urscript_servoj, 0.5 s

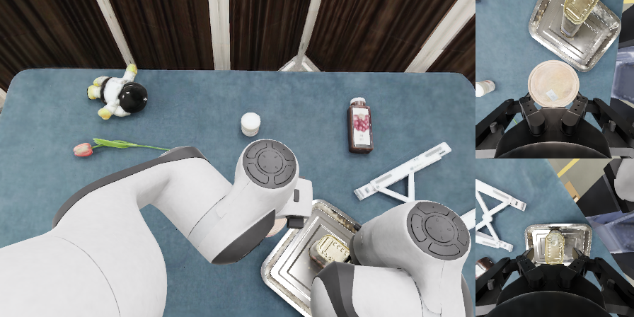R joints -5 -20 11 -169 5 149 80, 330 -230 137, 1 -2 -100, -83 56 -2, 85. L joints -15 5 -20 -141 6 147 6, 399 -24 133, 3 1 -100, -100 0 -3, 74. Camera 236 2 843, 38 3 -93, 10 -99 1
servoj([-0.0875, -0.3506, 0.1888, -2.9421, 0.0799, 2.6033, 1.4043]) # right
rq_move(1) # right
servoj([-0.2552, 0.0935, -0.3482, -2.4655, 0.1008, 2.5688, 0.1007]) # left
rq_move(33) # left

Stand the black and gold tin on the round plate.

servoj([-0.0627, -0.2887, 0.1799, -2.9305, 0.1251, 2.6452, 1.3978]) # right
servoj([-0.2551, 0.0935, -0.3482, -2.4655, 0.1008, 2.5665, 0.1029]) # left
rq_move(154) # left
